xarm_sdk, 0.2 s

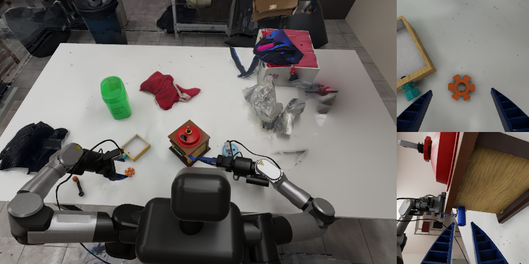R 340 -15 102, 24 96 -13, 19 -18 -96, 23. L 294 351 61, 20 -52 -83, -91 -42 5, 85. Camera -130 -32 1051, 55 3 -83, 5 -100 0
right.set_servo_cartesian([340.2, -15.5, 102.4, -97.7, -13.3, -12.2])
right.set_gripper_position(191)
left.set_servo_cartesian([294.0, 351.4, 61.5, 176.8, -33.7, -63.4])
left.set_gripper_position(703)

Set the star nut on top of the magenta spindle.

right.set_servo_cartesian([340.3, -15.6, 102.3, -97.7, -13.3, -12.2])
right.set_gripper_position(193)
left.set_servo_cartesian([293.3, 353.7, 59.5, 178.2, -32.8, -66.2])
left.set_gripper_position(711)
